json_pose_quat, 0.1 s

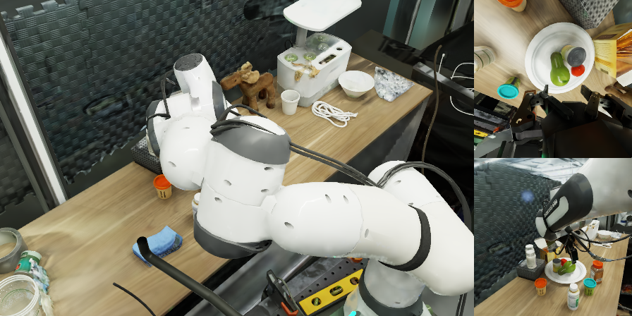R 585 16 91, 3 -27 -96, 83 -53 17, 77. Camera -209 529 995, 58 -41 -71, -58 -82 0
{"arm": {"position": [0.585, 0.016, 0.091], "rotation": [0.128, 0.873, 0.467, -0.053], "gripper": 0.077}}

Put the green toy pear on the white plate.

{"arm": {"position": [0.562, -0.029, 0.139], "rotation": [0.105, 0.873, 0.471, -0.063], "gripper": 0.081}}
